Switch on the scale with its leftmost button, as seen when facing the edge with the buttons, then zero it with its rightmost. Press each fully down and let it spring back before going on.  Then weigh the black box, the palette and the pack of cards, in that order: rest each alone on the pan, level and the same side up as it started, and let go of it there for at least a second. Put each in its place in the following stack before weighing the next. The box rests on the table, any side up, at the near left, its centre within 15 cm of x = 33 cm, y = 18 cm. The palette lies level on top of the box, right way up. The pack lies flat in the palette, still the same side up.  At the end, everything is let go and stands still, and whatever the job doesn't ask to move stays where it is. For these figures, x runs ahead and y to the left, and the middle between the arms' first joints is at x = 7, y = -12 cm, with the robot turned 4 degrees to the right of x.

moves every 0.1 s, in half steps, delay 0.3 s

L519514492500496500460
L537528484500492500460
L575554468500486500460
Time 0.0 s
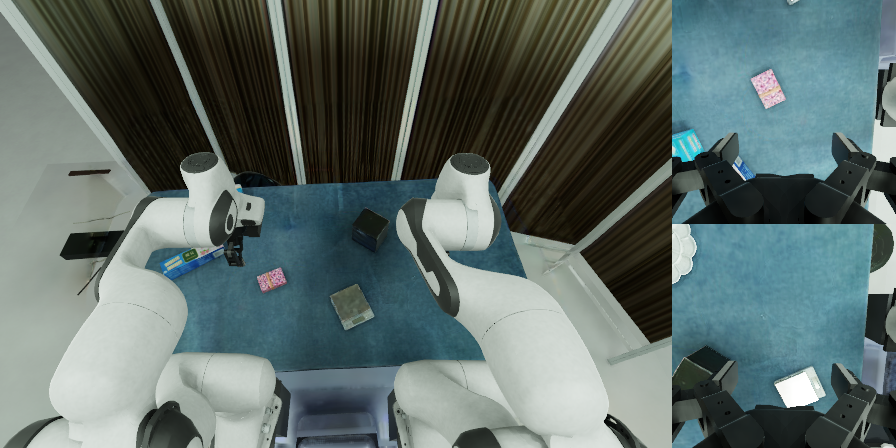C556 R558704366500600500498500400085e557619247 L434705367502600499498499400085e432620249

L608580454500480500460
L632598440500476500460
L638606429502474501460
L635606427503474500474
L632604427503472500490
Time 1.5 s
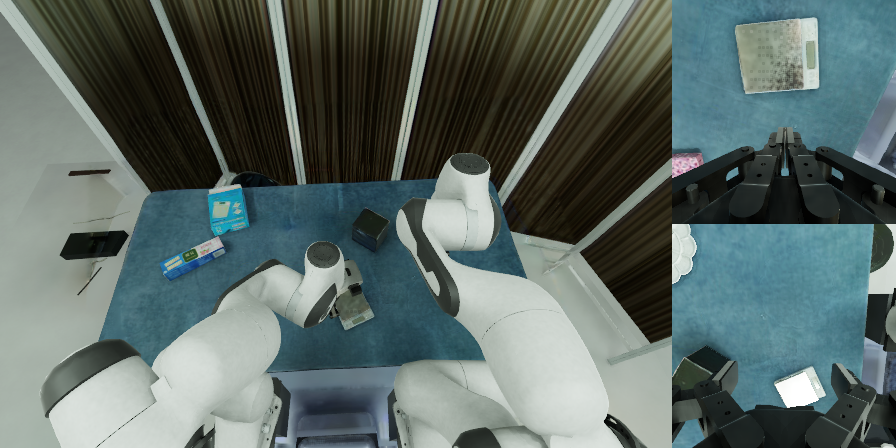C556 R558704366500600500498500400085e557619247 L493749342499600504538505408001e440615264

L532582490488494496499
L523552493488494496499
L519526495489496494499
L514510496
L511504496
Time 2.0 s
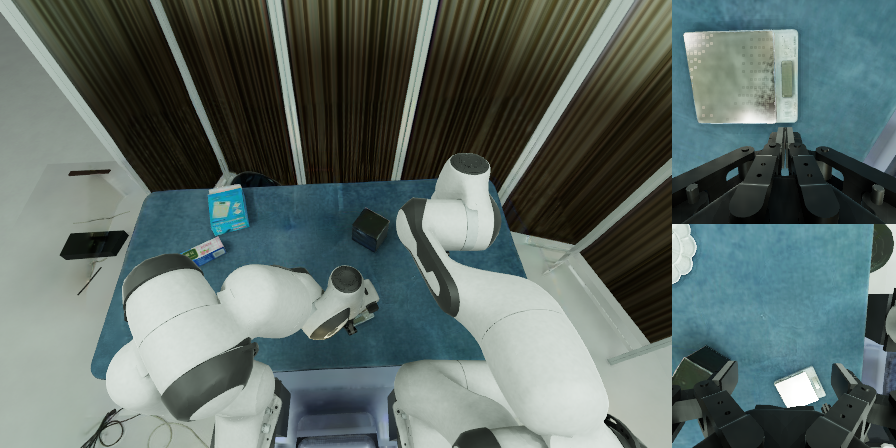C556 R558704366500600500498500400085e557619247 L501766338499600501542501409001e448613288

L507504495
L505504497
L501504498
L500504500
L501504498
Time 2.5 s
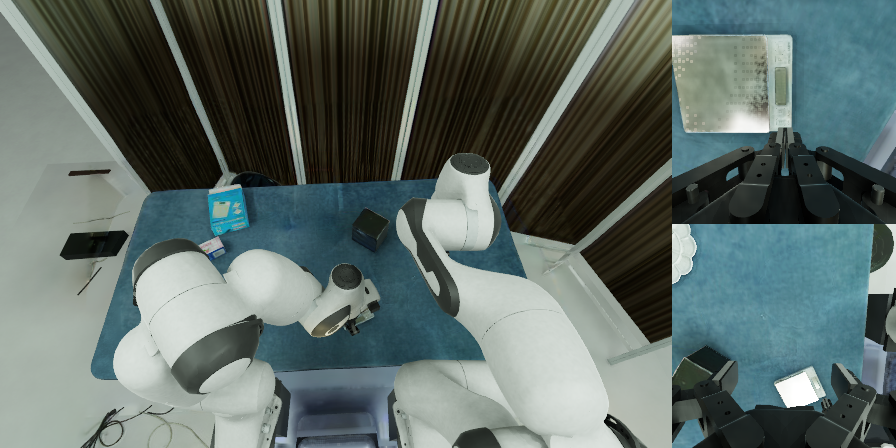C556 R558704366500600500498500400085e557619247 L502767338500600500543500409001e449614294

L501504498
L503504497
hold
hold
hold
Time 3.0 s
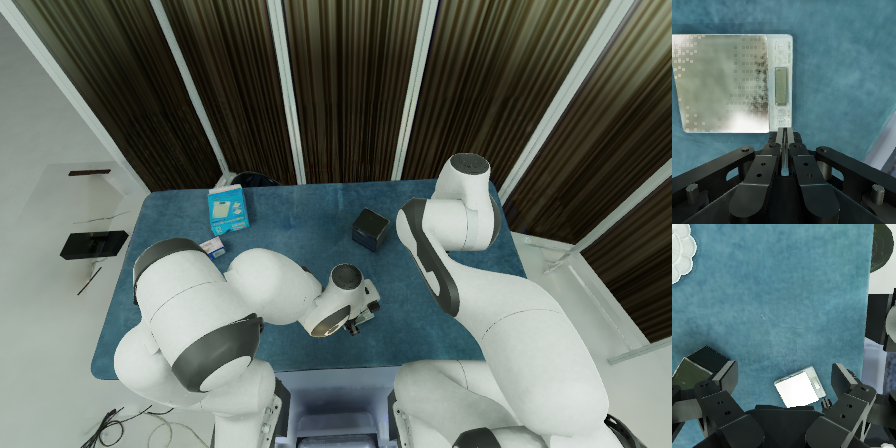C556 R558704366500600500498500400085e557619247 L502767338501600499543499410001e449614294

hold
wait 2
L499508502
L497518503
L497518500
L498524499
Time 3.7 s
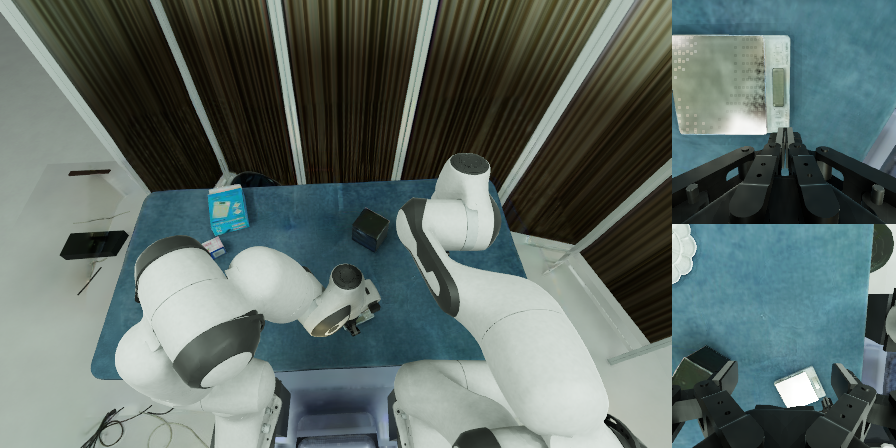C556 R558704366500600500498500400085e557619247 L503768338501600499543499410001e449614296

L498524499
L498522499
L500520500
L501516498
L501510498
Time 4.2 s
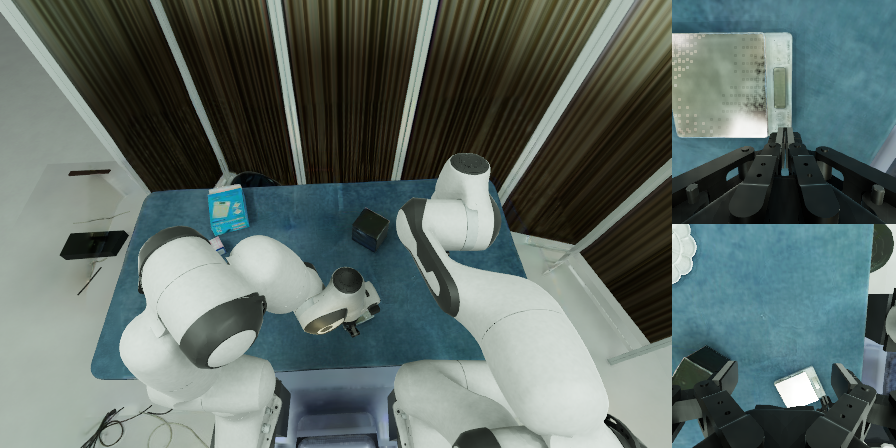C556 R558704366500600500498500400085e557619247 L502771338500600500543500409001e449615302

L504506498
L504502498
hold
L503502497
hold
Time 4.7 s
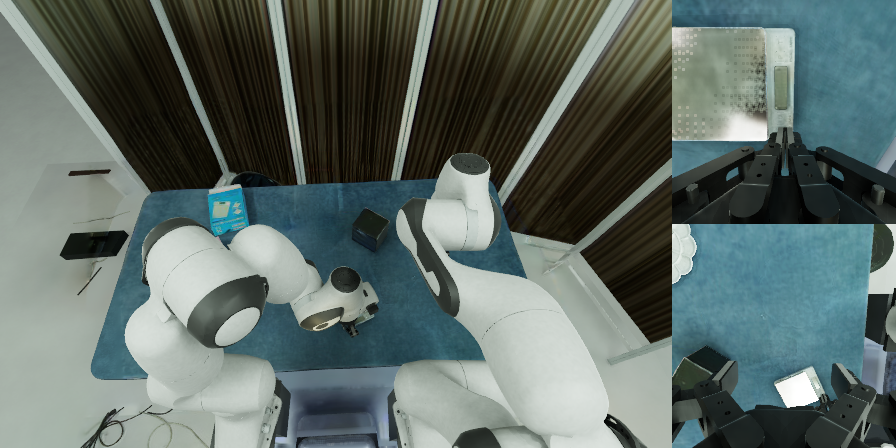C556 R558704366500600500498500400085e557619247 L502773338501600499543498410001e448616307

L500504500
L500504500
L499506502
L500506500
L500506500
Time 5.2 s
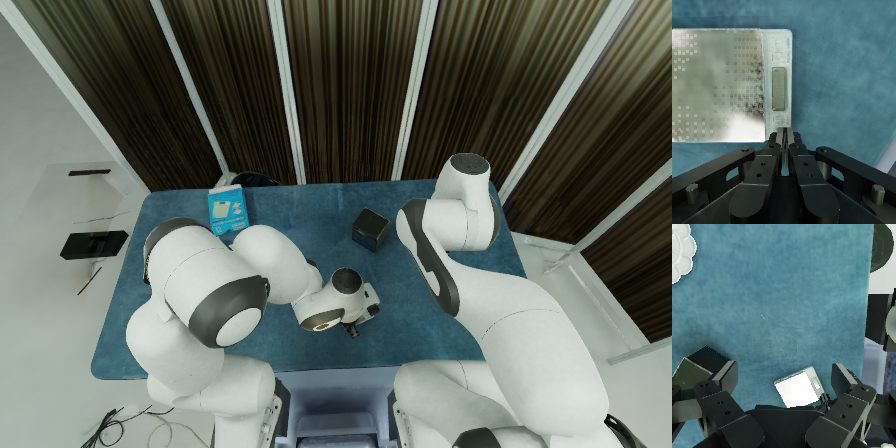C556 R558704366500600500498500400085e557619247 L502773338501600499543499410001e449616307

L503506500
L503506500
L503506500
L503506500
L503506500
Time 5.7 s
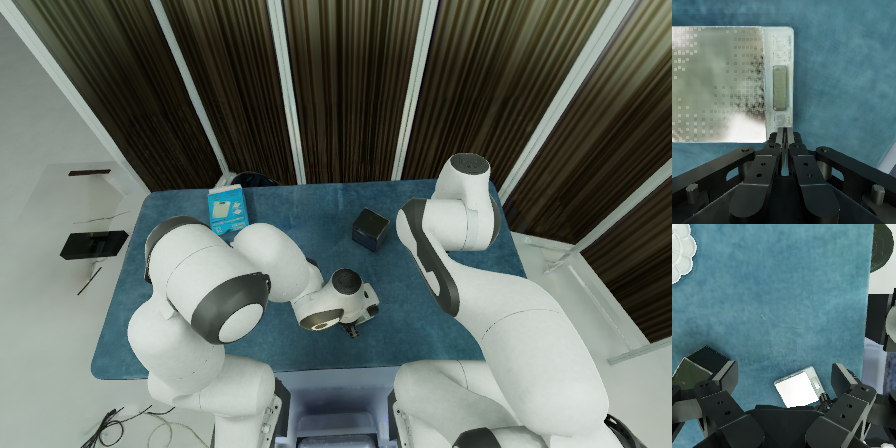C556 R558704366500600500498500400085e557619247 L502774338500600499543499410001e449617308

L503506500
L503506500
L501506498
L501506498
L501506498
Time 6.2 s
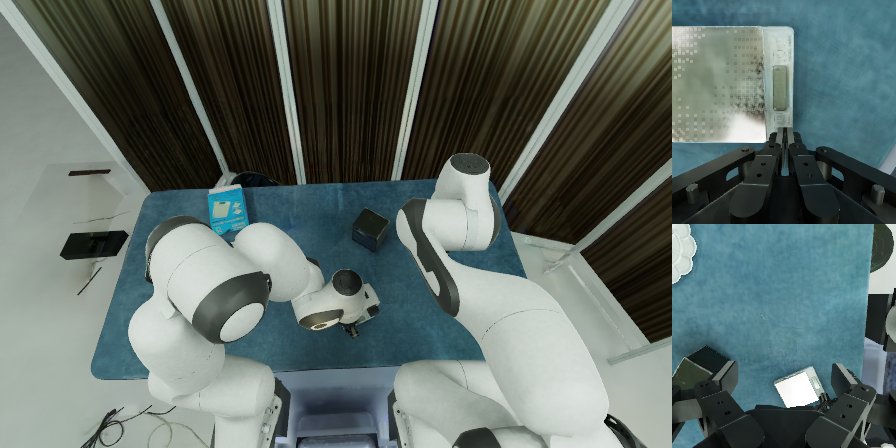C556 R558704366500600500498500400085e557619247 L502774338500600500543500410001e449617308

L501506498
L501506498
L501506498
L501506498
L501506498
L501506498
L501494498
L501482498
L518470507
L529458518
L545462537503504503499
L559468548506504505499
L553478546505504507499
L558490537
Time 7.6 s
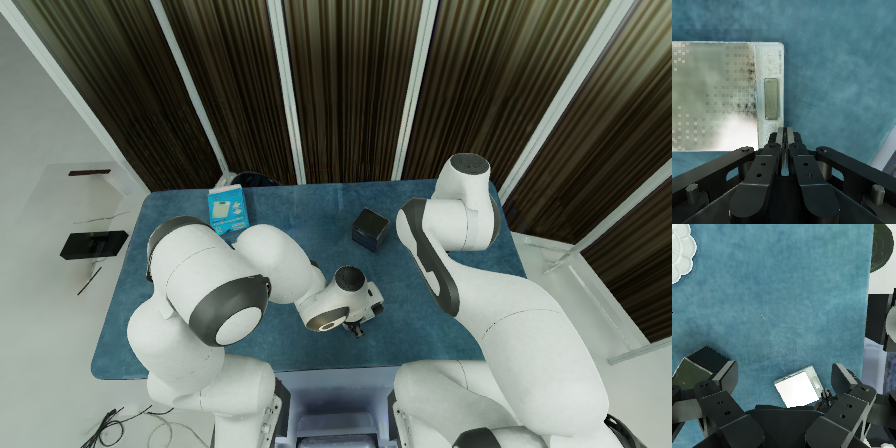C556 R558704366500600500498500400085e557619247 L508771338503600497544496410001e449617308

L557500528
L553506523
L546508520
L531514515
L520518511
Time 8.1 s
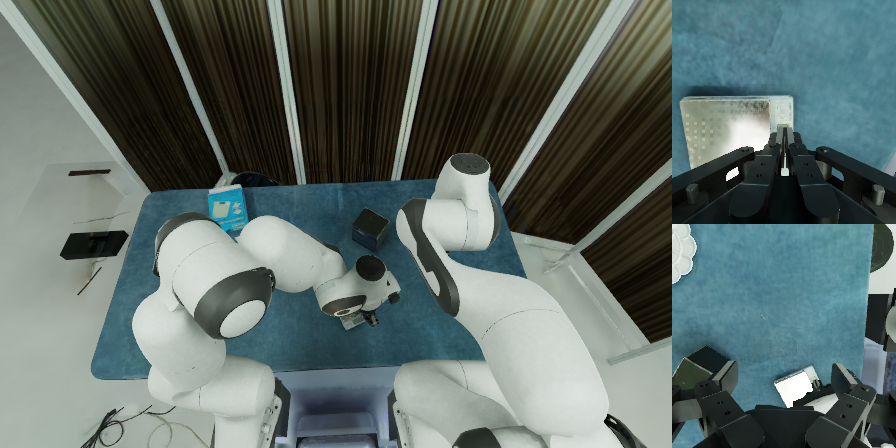C556 R558704366500600500498500400085e557619247 L519768346501600501542500409001e451619312

L512520507
L509520505
L507516504
L507508504
L507500504
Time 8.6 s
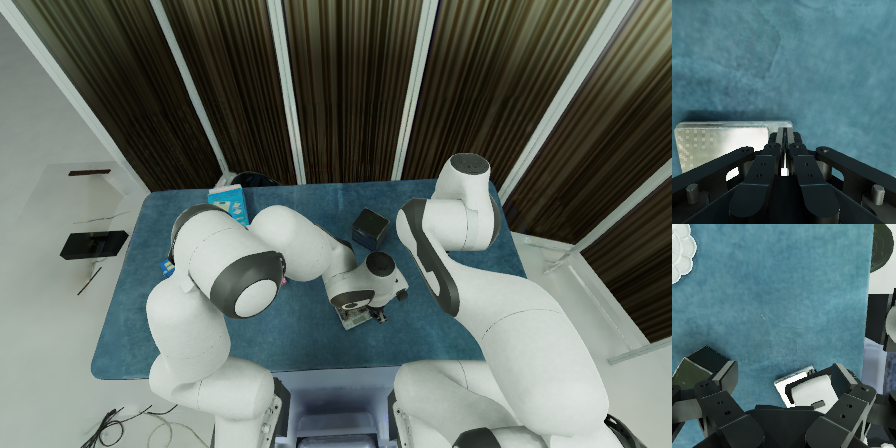C556 R558704366500600500498500400085e557619247 L523772348501600499542499409001e453622319

L506494505
L505492504
L503494505
L503494503
L503496503
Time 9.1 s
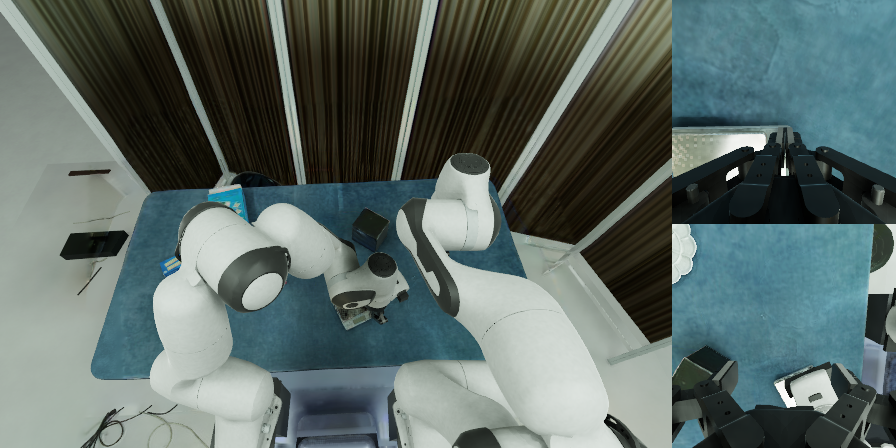C556 R558704366500600500498500400085e557619247 L523774348500600499542499409001e454624321

L500498503
L499502502
L496504502
L497504500
L497506500
L498506499
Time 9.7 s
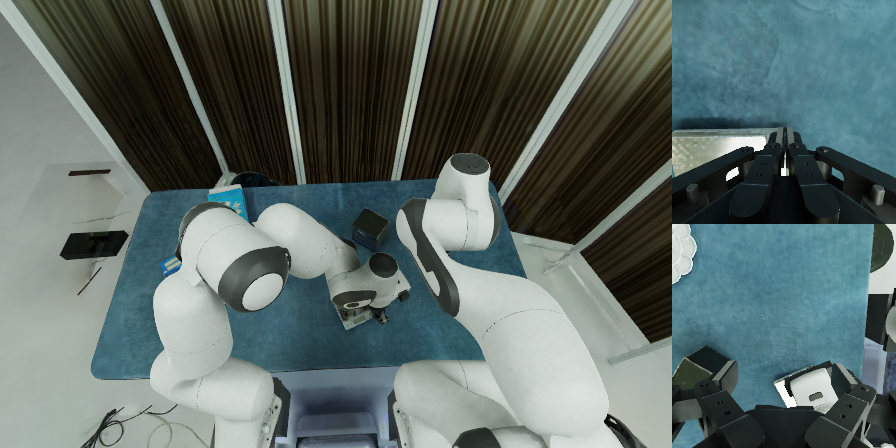C556 R558704366500600500498500400085e557619247 L524774348500600499542499409001e455624321

L500508500
L500506500
L500506500
L500506500
L500506500
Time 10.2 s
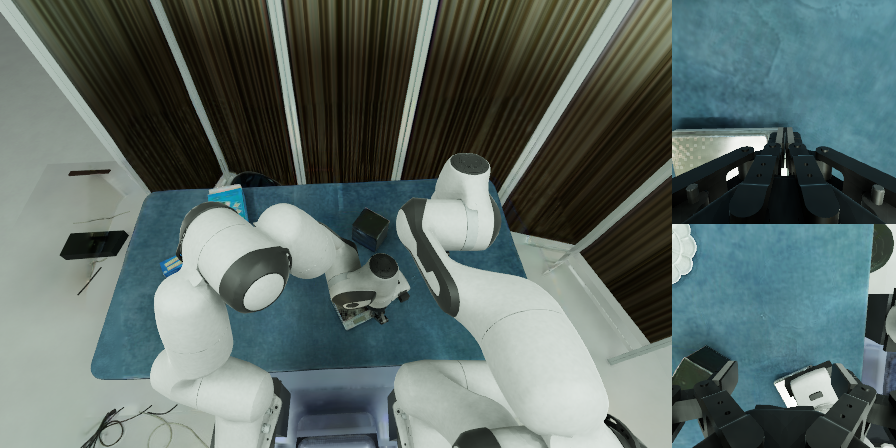C556 R558704366500600500498500400085e557619247 L524774348500600500542500409001e455624321

L500506500
L500506500
L500506500
L500504500
L500504500
L500504500
L500504500
L500504500
L500504500
R492510522496492502465 L500474500
R486520545493484502465 L500444500
R472542588485468506467 L494408523495494491499
R458562624478456508482 L482376550493490484499
R448580656471448510500 L463380583487478471499
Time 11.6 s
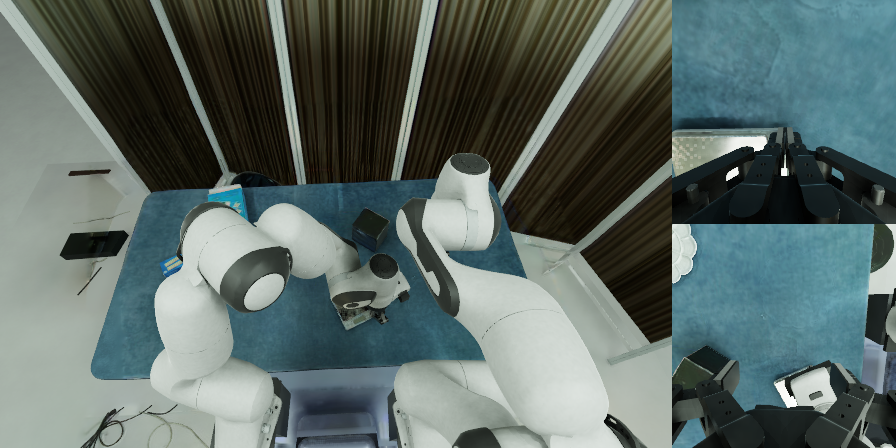C556 R558704367500600501500501400068e557618252 L525773348500600499543499410001e454623319

R442592675467444512500 L445398602484470463499
R442596685464442512500 L438422614480464458535
R443596686466442513500 L441438620477462453535
R444592682466442513500 L451440630474460450533
R445586677466444513500 L463436637472460446520
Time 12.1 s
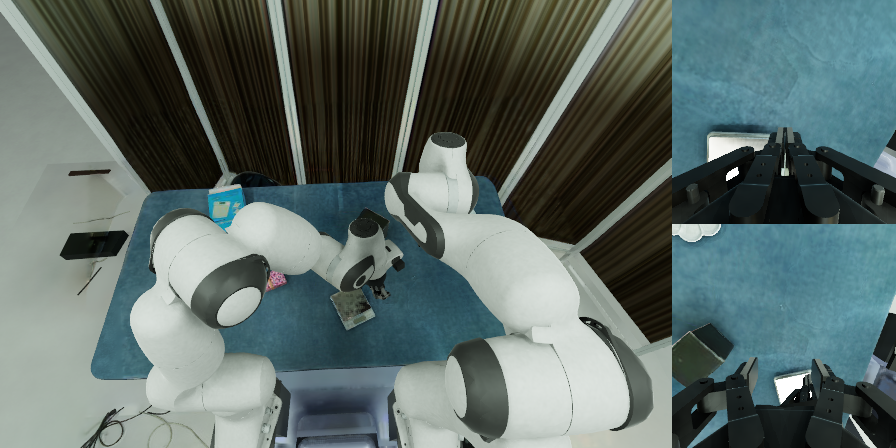C556 R551714388499599489530490405050e557614281 L524756362523597488555477420003e446618314

R445582672464440512500 L477438636470460442506
R443582671464438512500 L485446632468460438500
R446586655468444510500 L491462619470462439500
R453592643472450508500 L495472610471464440500
R470596610482466503500 L502502587481478456500
